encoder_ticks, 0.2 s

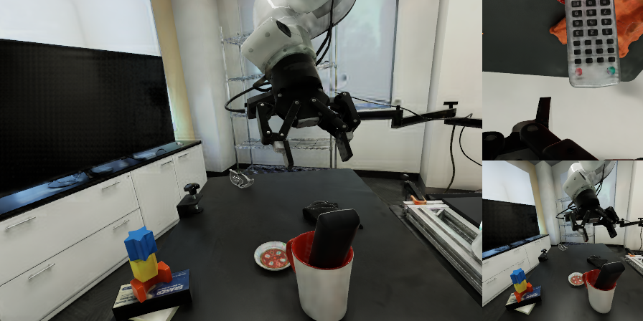R joints -16 -18 6 -148 39 107 -134, 355 84 250, -14 63 -76, -97 -23 -1, 77. Camera 400 398 357, 19 -94 -29, -98 -16 -12
1869,1842,2113,362,2497,3262,523,77

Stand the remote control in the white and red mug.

1868,1845,2113,368,2495,3258,526,77
